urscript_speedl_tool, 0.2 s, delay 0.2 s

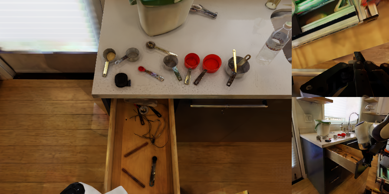R -71 767 -100, 25 92 -29, -96 28 8, 0. Camera 691, 0 89 46, 100 0 0

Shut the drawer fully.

speedl(in_tool([-0.190, 0.015, -0.052, -0.05, -0.18, 0.01]), a=5)
rq_move(255)
